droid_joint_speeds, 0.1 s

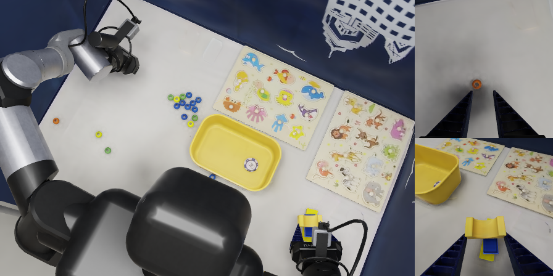R joints 44 -51 5 -131 -43 16 -102, 232 -275 82, 71 31 -63, 40 -92 0, 60. L joints -73 71 -106 -76 93 17 73, 481 371 44, 45 -10 -89, -21 -98 0, 36. Camera 36 -67 1397, 23 10 -97, 40 -92 0

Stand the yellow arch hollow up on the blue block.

[0.02, 0.15, -0.03, 0.03, -0.05, 0.02, -0.10, 0.52, 0.10, -0.03, 0.14, 0.14, 0.11, 0.04, 0.19, 0.67]
